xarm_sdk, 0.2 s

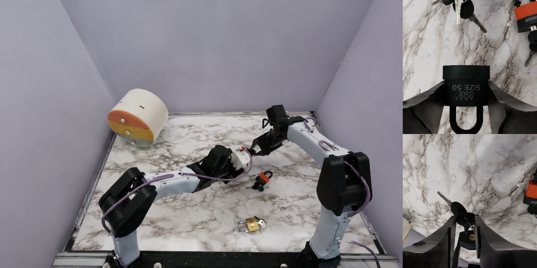R 418 -171 114, 33 18 -93, -79 -48 -37, 26. L 347 -57 94, 57 -63 -54, -82 -49 -29, 54. Camera -106 35 824, 66 3 -75, 1 -100 -3
right.set_servo_cartesian([417.7, -171.4, 114.0, -158.2, -0.9, -59.1])
right.set_gripper_position(234)
left.set_servo_cartesian([346.9, -57.1, 93.8, -151.6, -52.5, -82.2])
left.set_gripper_position(487)

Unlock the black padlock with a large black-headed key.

right.set_servo_cartesian([416.6, -172.1, 111.7, -158.7, -1.0, -59.2])
right.set_gripper_position(0)
left.set_servo_cartesian([352.1, -62.4, 100.6, -148.7, -54.7, -84.2])
left.set_gripper_position(115)
